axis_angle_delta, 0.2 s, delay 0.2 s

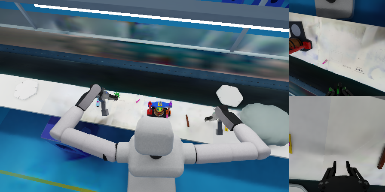R 328 -461 54, 12 6 -99, -2 100 5, 27. L 444 298 196, 25 -35 -90, -1 93 -37, 4. Camera -113 34 1297, 47 3 -88, 2 -100 -2

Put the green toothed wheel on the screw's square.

right position: -4.5 -10.6 0.0; rotation: -0.18 0.45 -0.88 10.5; gripper: 2.6
left position: -0.2 -11.2 4.0; rotation: -0.61 0.17 -0.77 3.4; gripper: 0.0
